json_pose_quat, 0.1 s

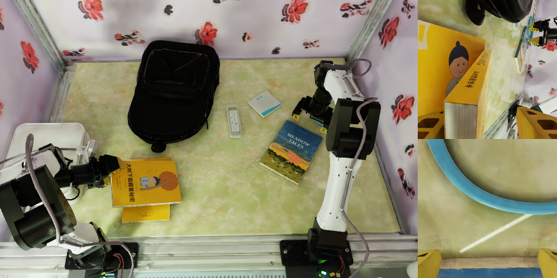R 431 -362 26, -5 1 -100, -56 -83 2, 79. L 227 263 99, 34 -82 -46, 10 -45 89, 46. Camera -167 6 942, 51 -1 -86, -2 -100 0
{"right": {"position": [0.431, -0.362, 0.026], "rotation": [0.001, 0.956, -0.292, -0.024], "gripper": 0.079}, "left": {"position": [0.227, 0.263, 0.099], "rotation": [0.507, 0.843, 0.134, 0.124], "gripper": 0.046}}

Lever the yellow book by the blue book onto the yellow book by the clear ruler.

{"right": {"position": [0.439, -0.359, 0.013], "rotation": [-0.004, 0.954, -0.300, 0.003], "gripper": 0.080}, "left": {"position": [0.223, 0.280, 0.057], "rotation": [0.432, 0.885, 0.127, 0.118], "gripper": 0.051}}
